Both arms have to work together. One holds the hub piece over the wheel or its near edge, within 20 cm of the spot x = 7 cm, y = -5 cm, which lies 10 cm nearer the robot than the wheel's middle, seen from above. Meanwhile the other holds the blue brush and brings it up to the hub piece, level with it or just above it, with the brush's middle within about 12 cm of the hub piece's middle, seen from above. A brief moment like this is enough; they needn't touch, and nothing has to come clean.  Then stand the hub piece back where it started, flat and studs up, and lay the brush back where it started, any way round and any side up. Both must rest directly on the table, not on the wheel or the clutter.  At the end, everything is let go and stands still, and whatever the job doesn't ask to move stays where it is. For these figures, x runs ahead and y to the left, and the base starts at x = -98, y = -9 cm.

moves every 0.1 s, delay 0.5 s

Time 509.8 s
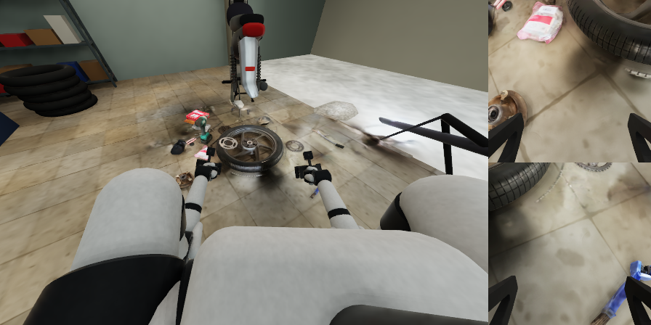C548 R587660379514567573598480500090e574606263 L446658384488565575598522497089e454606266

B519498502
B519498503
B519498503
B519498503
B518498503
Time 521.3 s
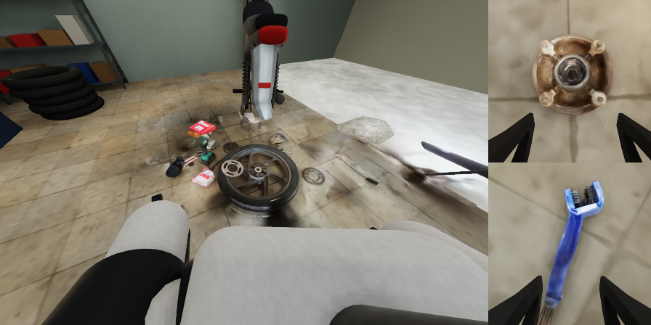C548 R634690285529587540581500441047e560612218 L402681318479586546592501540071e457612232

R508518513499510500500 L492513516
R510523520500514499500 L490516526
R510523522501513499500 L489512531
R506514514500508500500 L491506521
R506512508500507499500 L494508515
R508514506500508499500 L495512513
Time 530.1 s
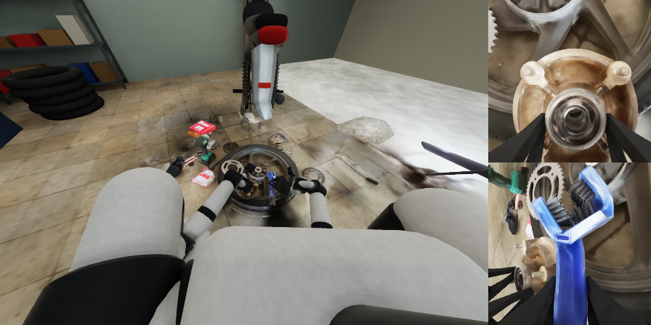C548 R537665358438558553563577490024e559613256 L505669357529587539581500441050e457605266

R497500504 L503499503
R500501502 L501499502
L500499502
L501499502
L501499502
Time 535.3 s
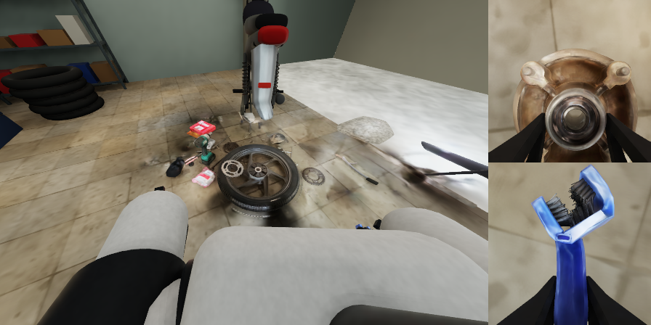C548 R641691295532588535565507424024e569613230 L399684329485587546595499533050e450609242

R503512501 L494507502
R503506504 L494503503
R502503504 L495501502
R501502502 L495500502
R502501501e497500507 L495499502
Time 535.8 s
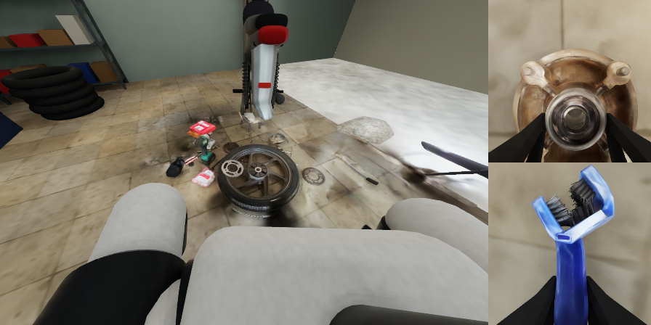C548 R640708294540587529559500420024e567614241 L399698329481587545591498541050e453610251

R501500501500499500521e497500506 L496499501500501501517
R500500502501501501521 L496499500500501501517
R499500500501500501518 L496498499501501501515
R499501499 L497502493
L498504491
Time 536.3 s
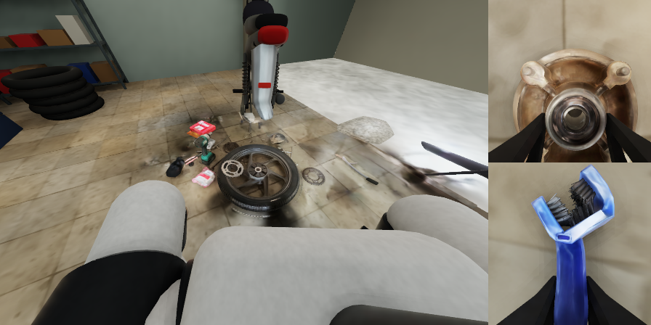C548 R640712295540587529560499420024e569613244 L398700329480587545591499542050e452609253

L499506491
L499504494
R500490500 L499492497
R501480500500498500500 L499481498
R504471499500492500500 L497471499
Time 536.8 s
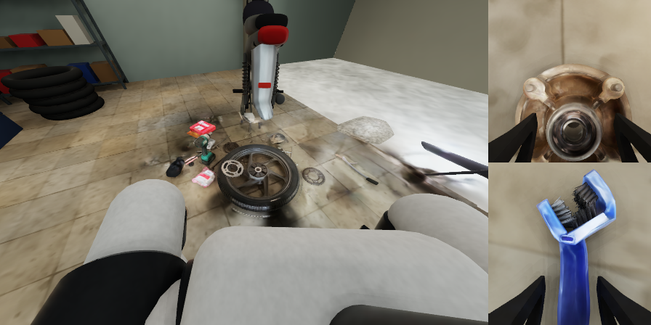C548 R641711295540587530561499420043e569613245 L397698332479586547591500541065e452609254

R505469496499487500500 L495467499
R509469494499485499500 L492468499
R512469495499485499500 L490469499
R507482497499491500500 L494482499
R504495498 L499494501
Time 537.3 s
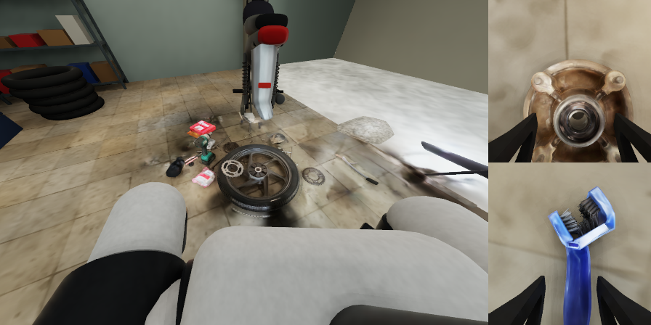C548 R641705297538587532564500423043e568613241 L397694331479586546592501540065e452609250

R499501498 L504502499
R499501499 L505502500
R499501499 L505502500
L504502500
L503501500
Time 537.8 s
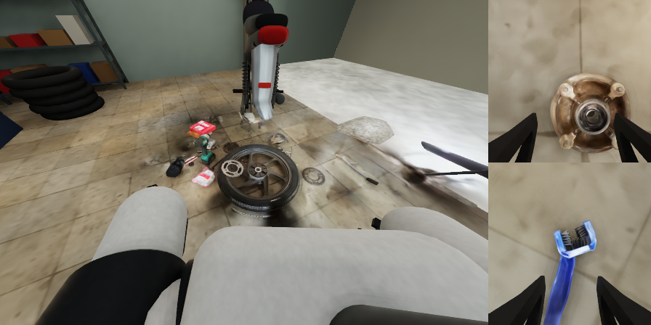C548 R645692296532586539578499437043e572612229 L391680331477586546591503541065e450609246

L502501500
hold
hold
hold
hold
hold
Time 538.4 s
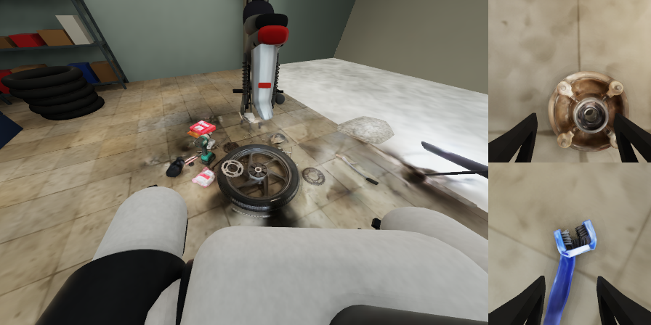C548 R645692296532587538578499437043e572612229 L392680330478586546591501541065e450609246

hold
hold
hold
hold
hold
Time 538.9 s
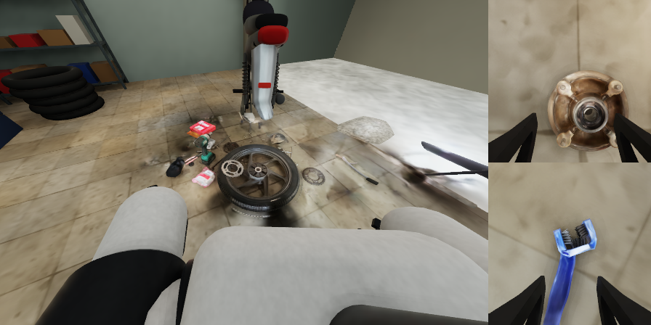C548 R645692296532587538578499437043e572612229 L392680330478586546591501541065e450609246

hold
hold
hold
hold
hold
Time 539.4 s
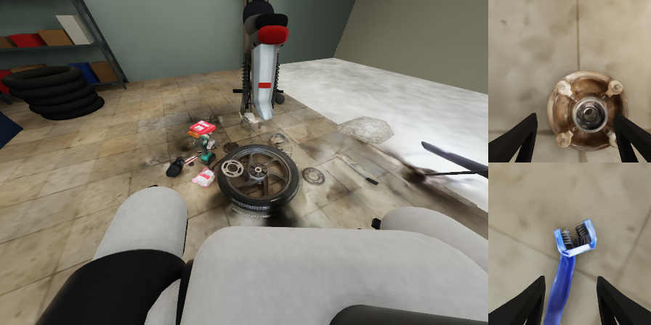C548 R645692296532587538578499437043e572612229 L392680330478586546591501541065e450609246

done
